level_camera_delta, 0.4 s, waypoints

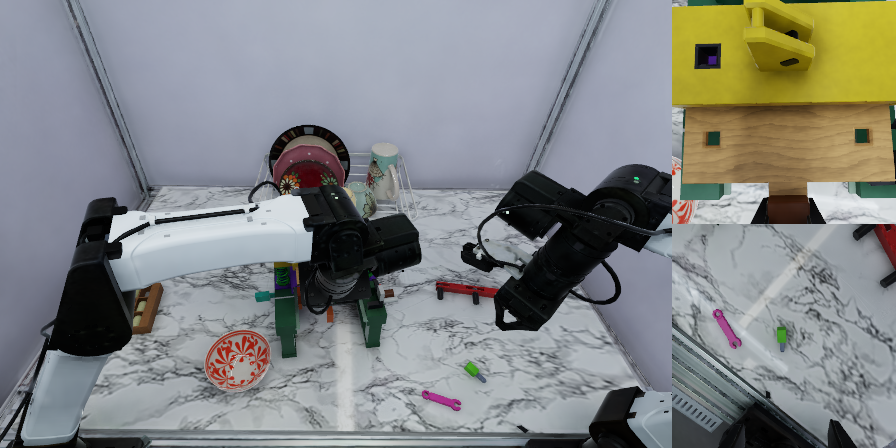R 274 461 339, -12 98 13, 73 0 68, 47. L -2 481 399, -7 87 48, 99 0 14, 20. Camera 652, 1 64 77, 100 -2 0

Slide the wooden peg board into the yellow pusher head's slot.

R500500500500500500501 L499499509500500500480
